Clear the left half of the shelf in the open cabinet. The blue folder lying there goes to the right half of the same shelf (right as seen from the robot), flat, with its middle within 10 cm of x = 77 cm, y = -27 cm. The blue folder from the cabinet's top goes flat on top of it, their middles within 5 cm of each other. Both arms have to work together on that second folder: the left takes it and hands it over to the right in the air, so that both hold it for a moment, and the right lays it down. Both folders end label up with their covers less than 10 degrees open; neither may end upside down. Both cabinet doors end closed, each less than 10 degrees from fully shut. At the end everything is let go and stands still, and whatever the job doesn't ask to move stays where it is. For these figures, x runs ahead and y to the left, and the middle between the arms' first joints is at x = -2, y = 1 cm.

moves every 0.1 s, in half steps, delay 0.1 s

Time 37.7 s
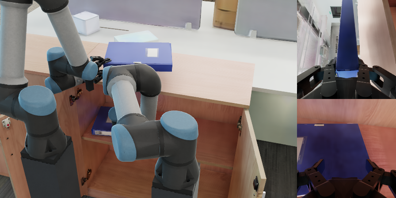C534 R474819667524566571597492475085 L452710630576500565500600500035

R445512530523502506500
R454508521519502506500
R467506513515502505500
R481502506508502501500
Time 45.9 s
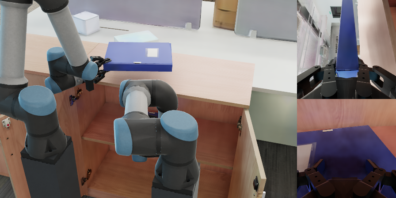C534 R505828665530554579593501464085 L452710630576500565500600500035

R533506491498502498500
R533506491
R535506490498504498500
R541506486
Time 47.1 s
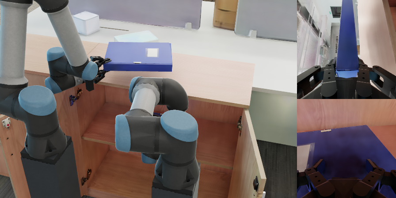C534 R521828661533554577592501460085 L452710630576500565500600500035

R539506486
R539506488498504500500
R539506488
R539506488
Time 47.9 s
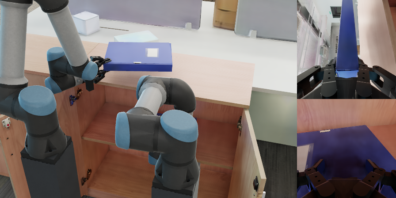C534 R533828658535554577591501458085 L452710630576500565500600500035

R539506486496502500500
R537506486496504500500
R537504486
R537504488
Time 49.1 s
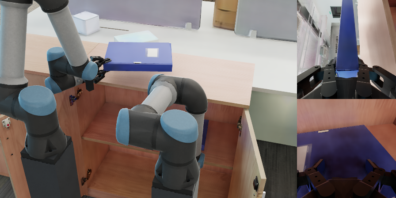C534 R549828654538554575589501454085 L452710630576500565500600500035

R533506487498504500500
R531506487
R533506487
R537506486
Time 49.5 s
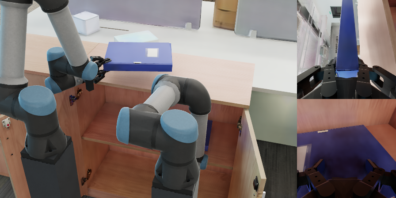C534 R555828652539554574588501453085 L452710630576500565500600500035

R537506486498504500500
R537506486
R537506486
R537506486
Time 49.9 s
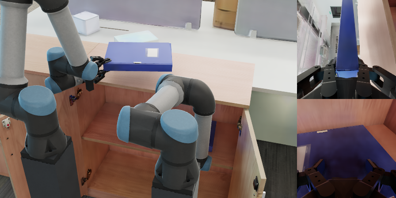C534 R561828651540554574587501452085 L452710630576500565500600500035

R531506487498504500500
R531506487
R531506487
R537506486
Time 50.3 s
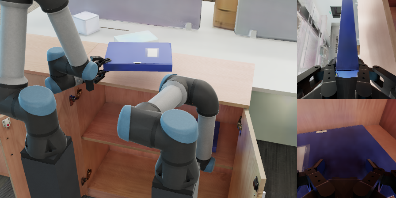C534 R566828650541554573587500450085 L452710630576500565500600500035

R537506484498504500500
R537506484
R535506484
R535506486
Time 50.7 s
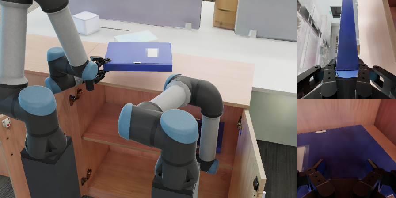C534 R571828648543554573586500449085 L452710630576500565500600500035

R529506487498504500500
R531506487
R531506487
R535506486
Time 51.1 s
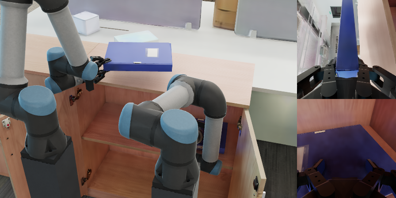C534 R576828647544554572586500448085 L452710630576500565500600500035

R531506487
R525506487498504500500
R513496491
R505486493
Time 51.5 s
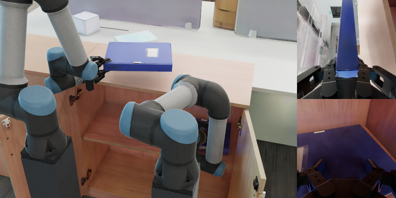C534 R581828645544554572585500447085 L452710630576500565500600500035

R499478492
R497476490
R495472486
R493470487
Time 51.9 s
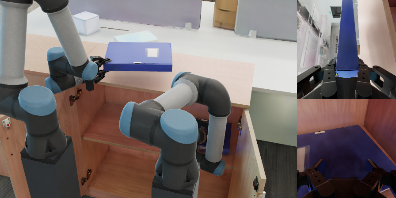C534 R580825643545555571585500447085 L452710630576500565500600500035

R493468487
R495476492
R500482498
R502490504
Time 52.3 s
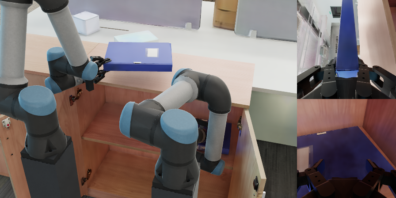C534 R579822640545555570585500447085 L452710630576500565500600500035

R503490506
R505490506
R504492504
R502494504
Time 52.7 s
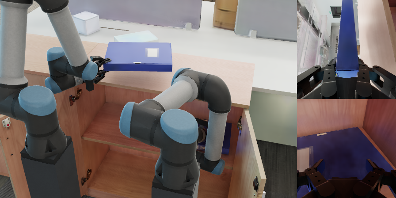C534 R579821640545555571585500447085 L452710630576500565500600500035

R502496502
hold
hold
hold
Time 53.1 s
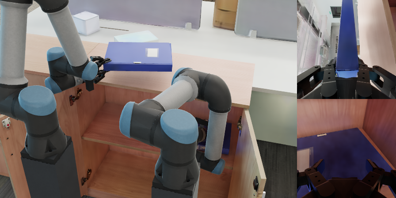C534 R579821641545555571585500447085 L452710630576500565500600500035

R492496497502500502500
R467484489505502506500
R431468479509504513500
R398448466514506521500
R373430453521508526500
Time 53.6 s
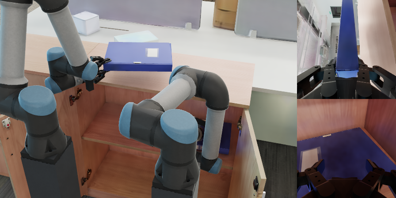C534 R571817638543554572583506445085 L452710630576500565500600500035

R355414436523508530500
R347400423523508532500
R346390411524508536500
R354380404524510538500
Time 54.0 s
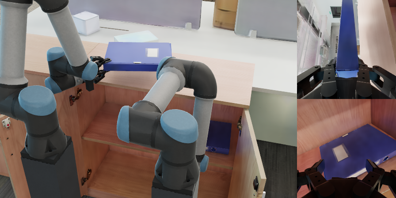C534 R542798624536551578576533444085 L452710630576500565500600500035

R365378399522510538500
R381380402520508536500
R400390408517506532500
R419404420515504529500
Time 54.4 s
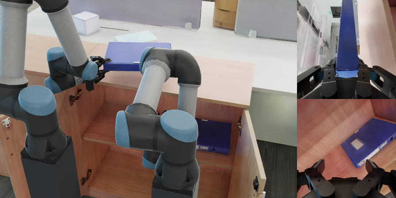C534 R521779608530548583564555445085 L452710630576500565500600500035

R441424438510504523500
R464452461506502516500
R484480484503502506500
R495496494
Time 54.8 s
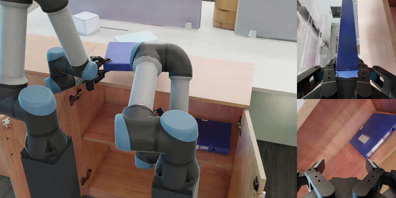C534 R511766597525546585554566448085 L452710630576500565500600500035

hold
hold
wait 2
R497492506504500504500
R488460523516500514500
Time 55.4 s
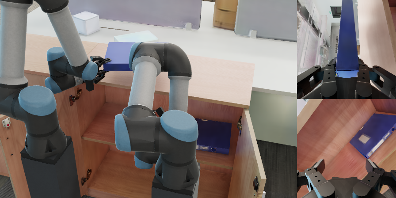C534 R511765597525546585554566448085 L452710630576500565500600500035

R477414547531500531500
R466368564543500546500
R459338569550498553500
R456322561552494557500
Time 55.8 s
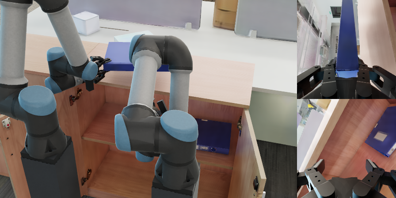C534 R505745607516529594534588467085 L452710630576500565500600500035

R455322547550488555500
R457336531543486550500
R466368518534486539500
R479414508523490526500
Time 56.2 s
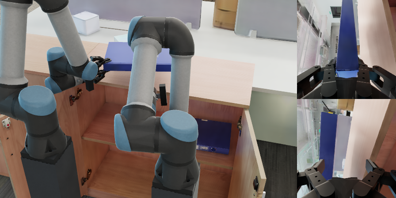C534 R497715614503504600505600496085 L452710630576500565500600500035

R490462503509496511500
R498490502
hold
hold
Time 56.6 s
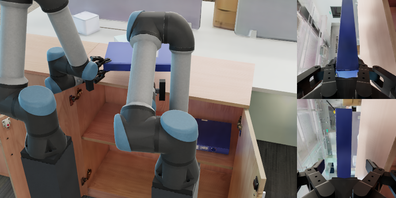C534 R496710614501500600500600500085 L452710630576500565500600500035

hold
R495498511
R486498520
R481498526500498500500
R480498524
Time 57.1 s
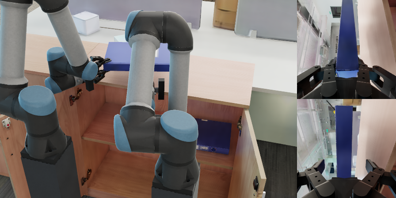C534 R494710617500500600500600500085 L452710630576500565500600500035

R482498524
R482498522
R484498520
R486496518
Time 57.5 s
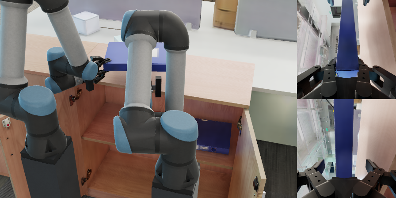C534 R491710621500500600500600500085 L452710630576500565500600500035

R486496518502498500500
R491498511
R491500511
R493502511
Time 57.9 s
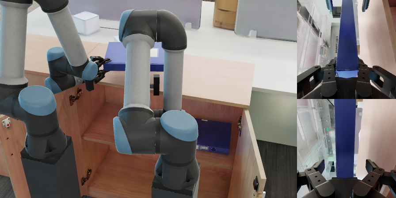C534 R489710623499499600500600501085 L452710630576500565500600500035

R491502513
R493500511
R493500509
R493498509
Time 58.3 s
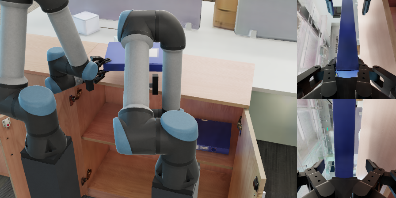C534 R488710625499500600500600500085 L452710630576500565500600500035

R493498509
R493498509
R495500507
R495500507
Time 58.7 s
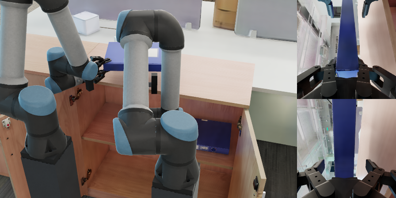C534 R487710627499500600500600500085 L452710630576500565500600500035

R497500506
R497500506
R496500504
R496500504
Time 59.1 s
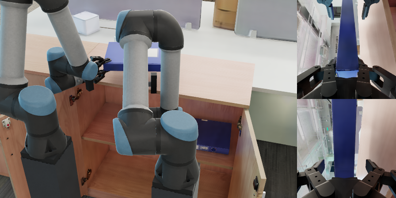C534 R486710628499500600500600500085 L452710630576500565500600500035

R497500506
R497500506
R497498506
R496500504
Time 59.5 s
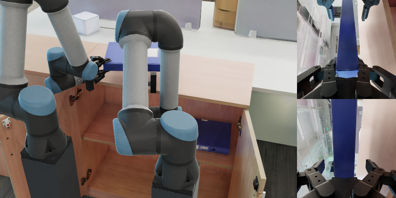C534 R486710629499500600500600500085 L452710630576500565500600500035

R497500506
R497500506
R498500504
R498500502500498500460
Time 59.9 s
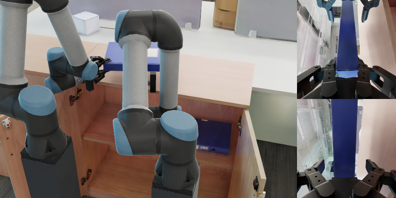C534 R486710630499500600500600500085 L452710630576500565500600500035

R498500500500498500460
R500500500500500500460
R500500500500500500460
R500500500500500500460
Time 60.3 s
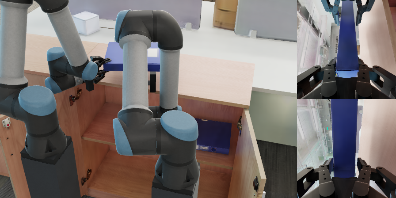C534 R486710630499500600500600500045 L452710630576500565500600500035

R498500500500500500460
R500502500498500500467 L500500500500500500467
R498502500498500500467 L500500500500500500467
R498502500500500500467 L500500500500500500467
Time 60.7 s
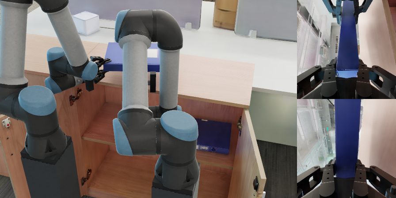C534 R486710630499500600500600500033 L452710630576500565500600500033

hold
hold
hold
hold
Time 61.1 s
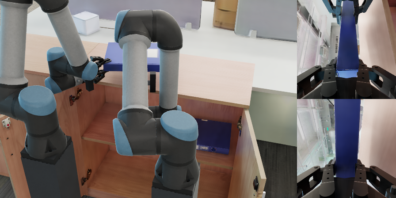C534 R486710630499499600500600501033 L452710630576500565500600499033

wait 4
L500500500500500500540
L500500500500500500540
L500500500500500500540
R500502500498498500464 L500500500500500500540
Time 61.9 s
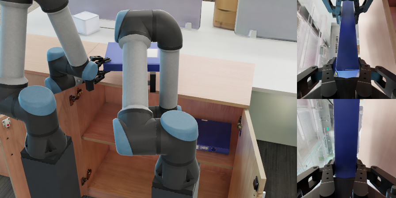C534 R486710630499499600500600501035 L452710630576500565500600500055

R500500500500500500465 L500500500500500500530
R500500500500500500465 L500500500500500500517
hold
hold
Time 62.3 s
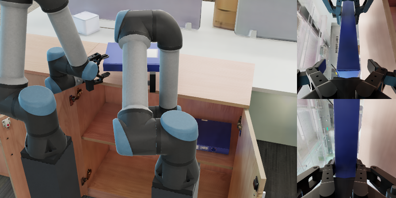C534 R485710630499500600500600500035 L452710630576500565500600500085

hold
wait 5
L491500491
L482500484
L476500478
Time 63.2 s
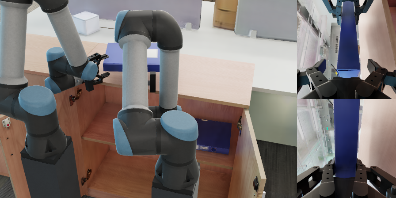C534 R485710630499500600500600500035 L451710630576500565500600500085

L476498480
L478498482
L480498484
L482500486
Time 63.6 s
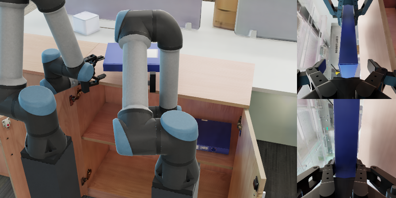C534 R485710630499500600500600500035 L448710626576500565500600499085

L483498488
L485498487
L485498489
L489500491
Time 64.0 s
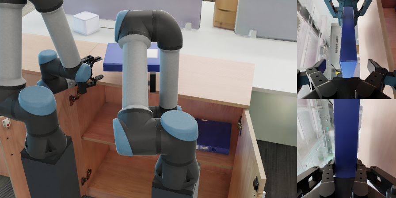C534 R485710630499500600500600500035 L445710624576500565500600500085

L487494489
L485486487
L480478486
L480476486
